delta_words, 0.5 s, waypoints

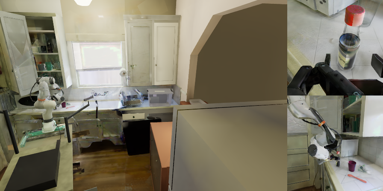R -1496 955 2445, -69 49 53, 61 0 79, 72. Camera 1061, 0 31 95, 100 0 0

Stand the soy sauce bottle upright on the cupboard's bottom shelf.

R left 44 down 34 away 43 tipnear 1 tipright 1
